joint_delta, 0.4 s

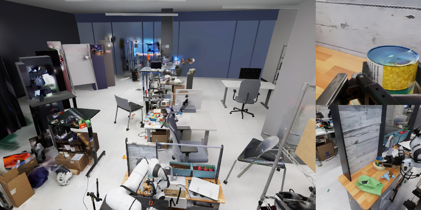R joints -18 71 -1 -99 130 108 8, 661 -41 218, 84 49 -22, 50 -87 -1, 64. Camera -661 -335 1710, 91 15 -40, 16 -99 0

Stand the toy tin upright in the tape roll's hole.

R501530500528502498495461
